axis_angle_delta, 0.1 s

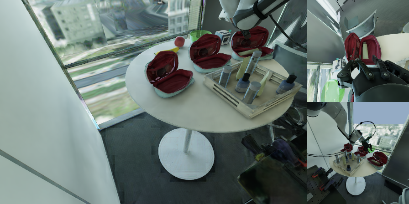R 710 -265 153, 5 -72 -69, -85 33 -42, 49. Camera 146 562 500, 67 -26 -70, -43 -90 -8

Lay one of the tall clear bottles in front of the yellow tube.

position: -3.6 4.5 3.6; rotation: -0.46 0.88 -0.09 5.2; gripper: 6.0
